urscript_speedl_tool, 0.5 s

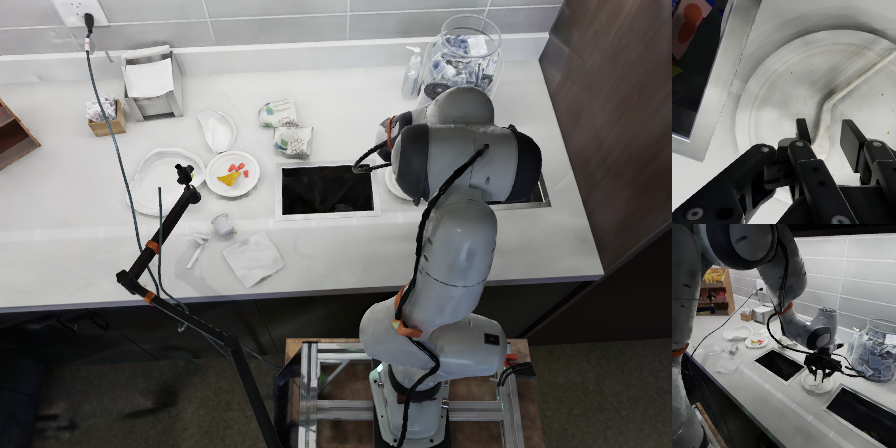R 223 1225 771, 0 100 0, -90 0 -44, 30. Camera 1257, 0 89 45, 100 0 0

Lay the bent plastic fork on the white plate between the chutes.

speedl(in_tool([0.002, 0.002, -0.034, 0.00, 0.00, 0.00]), a=5)
rq_move(157)
